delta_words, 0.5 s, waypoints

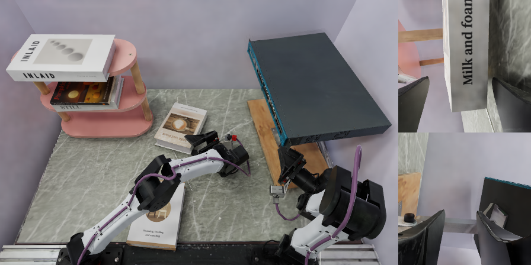R 277 706 410, -69 3 72, -19 -97 -14, 39. L -36 791 490, -51 24 83, 17 97 -18, 81. Camera 844, -1 82 57, 100 1 0

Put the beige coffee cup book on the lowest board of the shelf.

R tipaway 0 open 1 L left 9 down 3 away 11 tipaway 0 close 1
